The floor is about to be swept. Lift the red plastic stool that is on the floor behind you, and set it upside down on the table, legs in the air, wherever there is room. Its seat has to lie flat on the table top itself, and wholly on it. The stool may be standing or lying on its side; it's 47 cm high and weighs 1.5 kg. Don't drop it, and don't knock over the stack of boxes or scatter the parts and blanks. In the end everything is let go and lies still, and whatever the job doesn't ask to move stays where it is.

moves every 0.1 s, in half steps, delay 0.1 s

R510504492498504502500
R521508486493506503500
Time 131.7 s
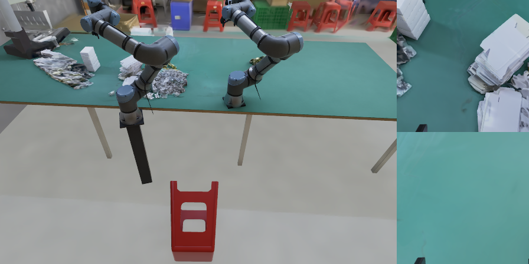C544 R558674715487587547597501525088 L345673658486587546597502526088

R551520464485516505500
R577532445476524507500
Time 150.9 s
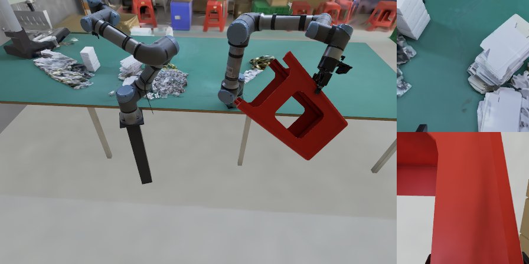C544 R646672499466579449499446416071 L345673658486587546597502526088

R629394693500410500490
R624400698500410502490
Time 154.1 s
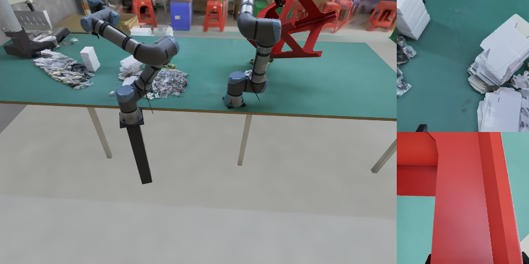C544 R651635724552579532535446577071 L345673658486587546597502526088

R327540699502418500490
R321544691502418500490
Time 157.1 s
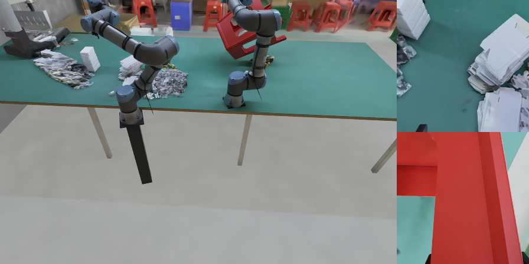C544 R588662777508579560462447575071 L345673658486587546597502526088

R403550561490496478490
R385550560491494476490
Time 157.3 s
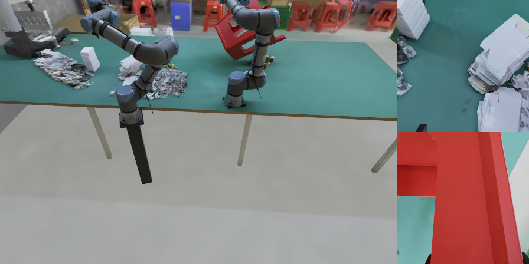C544 R584666781511581558459450577071 L345673658486587546597502526088

R369546550494494472490
R360542542494492470490
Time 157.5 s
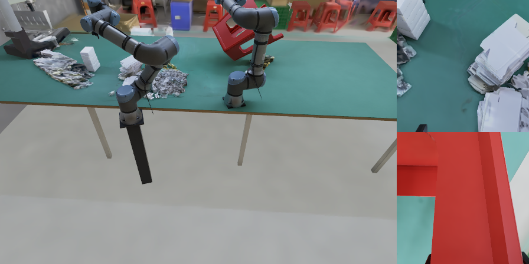C544 R577669785514581557456454577071 L345673658486587546597502526088

R353538528496492469490
R351534520498490469490
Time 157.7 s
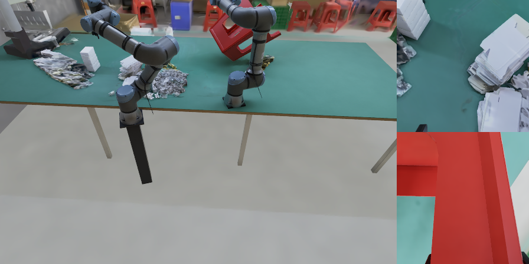C544 R569672787518581556452457577071 L345673658486587546597502526088

R349534509501490467490
R349534499503490468490
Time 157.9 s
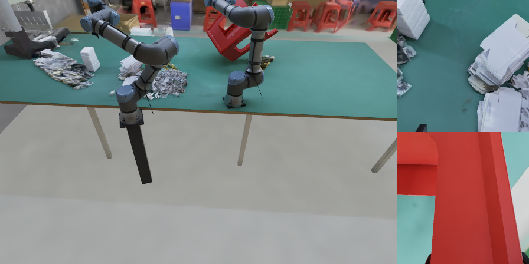C544 R560674789522580556448461576071 L345673658486587546597502526088

R349536491503490466490
R350540483505490464490
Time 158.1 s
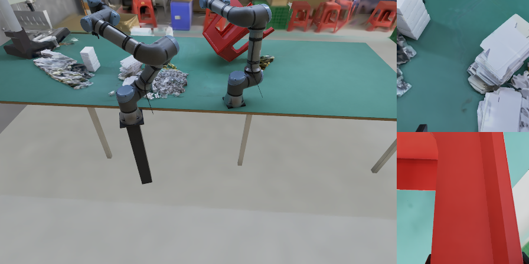C544 R551675789526578557444464575071 L345673658486587546597502526088

R352546477506492462490
R354550473506492462490
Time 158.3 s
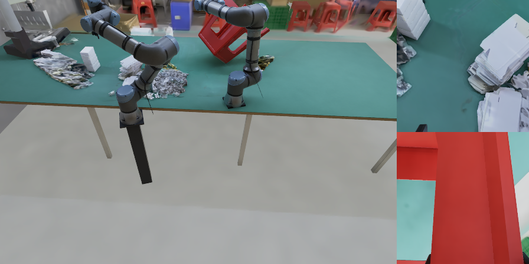C544 R542677788530575558440467573071 L345673658486587546597502526088

R355560469506494462490
R358566468506494462490
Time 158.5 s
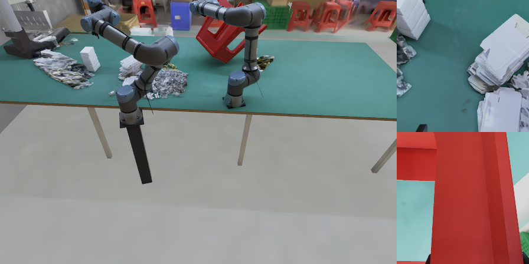C544 R535679787534573560437470572071 L345673658486587546597502526088

R361572469506496460490
R363578469507498458490
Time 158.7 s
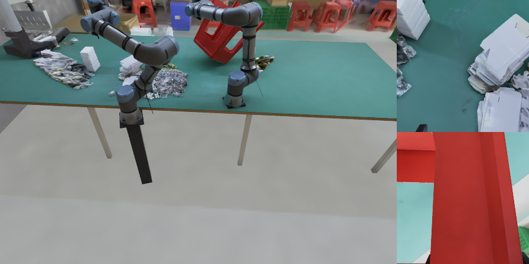C544 R524683785539568562434474570070 L345673658486587546597502526088

R367586470507498458490
R371592471505500458490
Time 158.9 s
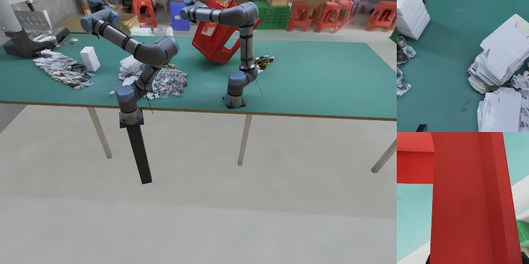C544 R516687783544564563432478570070 L345673658486587546597502526088

R377594472505500458490
R385596474506500460490
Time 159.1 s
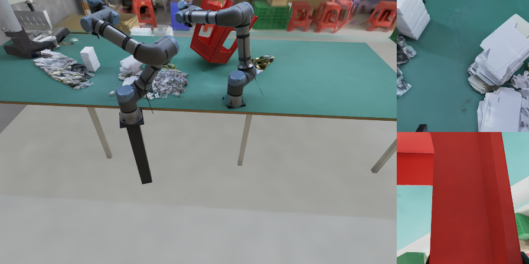C544 R508691782549559564430483569070 L345673658486587546597502526088

R395596476506500462490
R403594477505500464490
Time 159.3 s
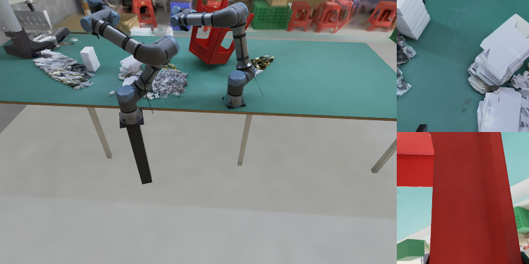C544 R500696780553554565429487569070 L345673658486587546597502526088

R410588479505500466490
R418584481505500468490
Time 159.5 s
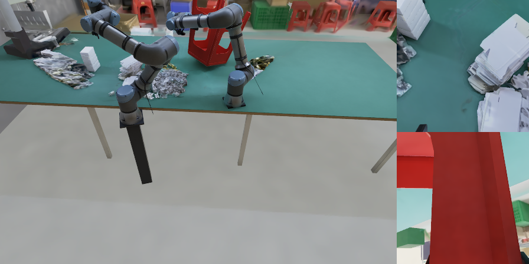C544 R494702779557549566428491569070 L345673658486587546597502526088

R430576483504500472490
R438568485505500475490
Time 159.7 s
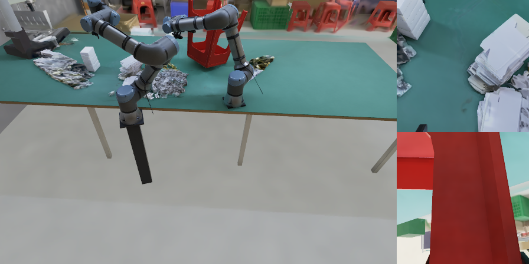C544 R489707778560544566428495569070 L345673658486587546597502526088

R449556489505500478490
R457546491504500482490
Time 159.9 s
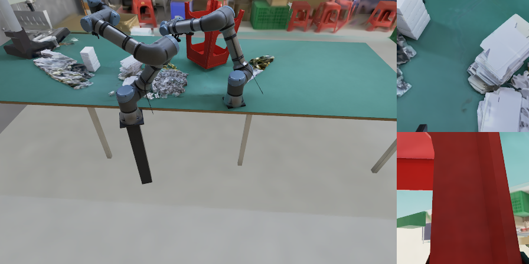C544 R485711777562541567427498569070 L345673658486587546597502526088

R469534493503500486490
R475526495502500490490
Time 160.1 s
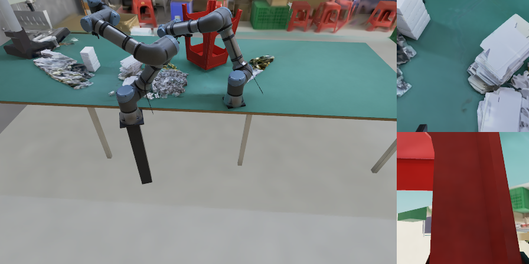C544 R482714776564538567428500569070 L345673658486587546597502526088

R484516497501500494490
R490510498
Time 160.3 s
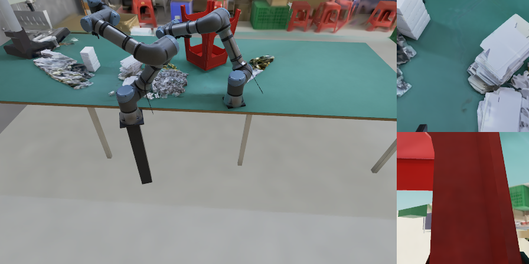C544 R481715776565536567428501569070 L345673658486587546597502526088

R494506499
R498504502
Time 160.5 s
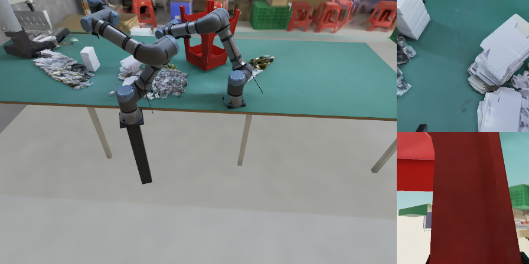C544 R480716776565536567428502569070 L345673658486587546597502526088

hold
hold
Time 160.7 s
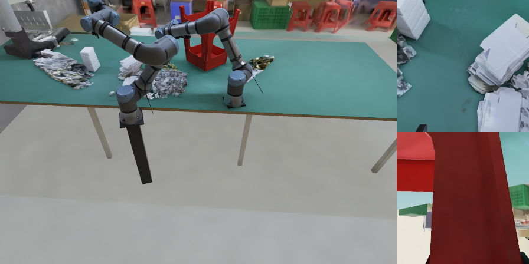C544 R480716776565536567428502569070 L345673658486587546597502526088

hold
hold
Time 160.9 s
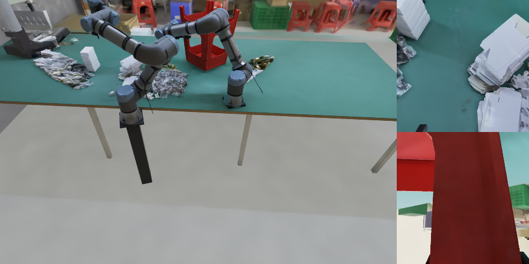C544 R480716776565535567428502569070 L345673658486587546597502526088

hold
hold
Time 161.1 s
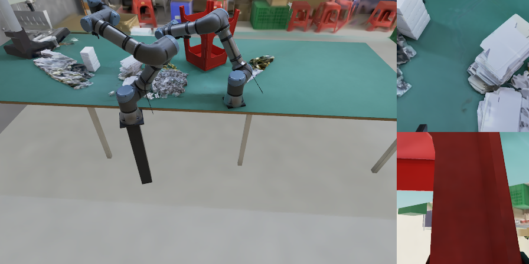C544 R480716776565535567427502569070 L345673658486587546597502526088

hold
R502502498500500500518
R502502498500500500518
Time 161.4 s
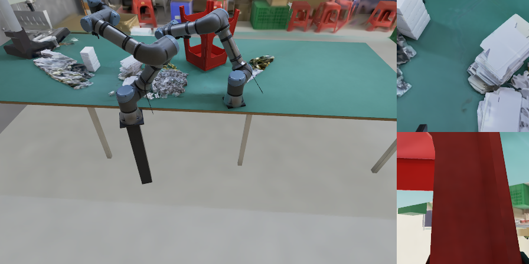C544 R480716776565535567427502569070 L345673658486587546597502526088

R502502498500500500518
R502502498500500500518
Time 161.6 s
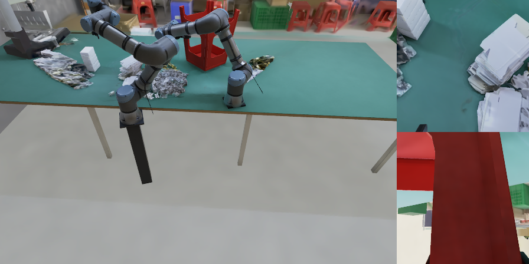C544 R480716776565535567427502569070 L345673658486587546597502526088

R502502498500500500516
hold
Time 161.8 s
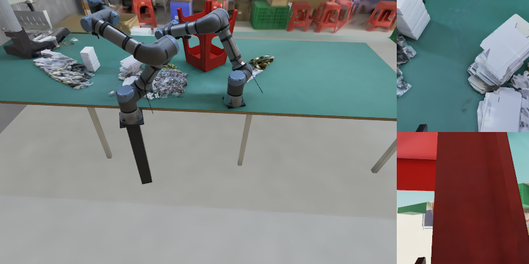C544 R480716776565535568427502569087 L345673658486587546597502526088

hold
hold
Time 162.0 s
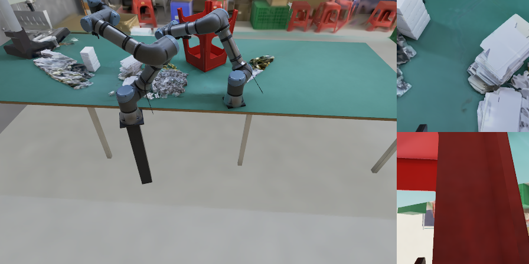C544 R480716776565535568427502569087 L345673658486587546597502526088

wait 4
R490494490
R479490481
R456476456
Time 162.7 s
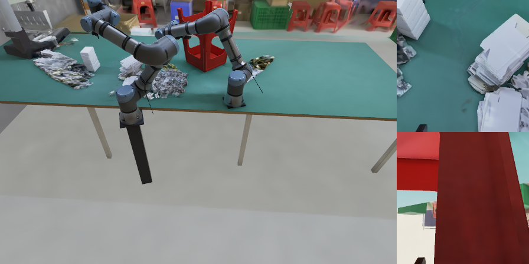C544 R480716776565535568427502569087 L345673658486587546597502526088

R432464435
R421458420
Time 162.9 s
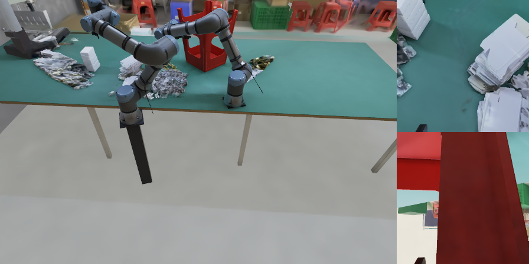C544 R478715774565535568427502569087 L345673658486587546597502526088

R414456412
R426462423
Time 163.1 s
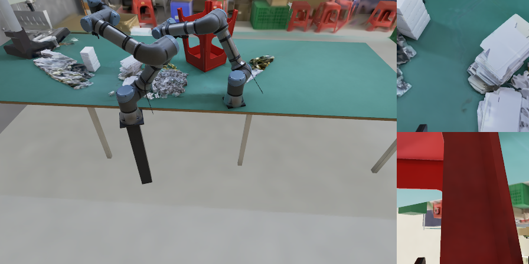C544 R473712769565535568427502569087 L345673658486587546597502526088

R439470438
R458480458
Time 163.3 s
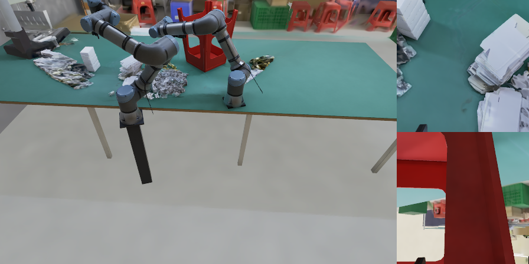C544 R469710764565535568427502569087 L345673658486587546597502526088

R473490474
R484496486
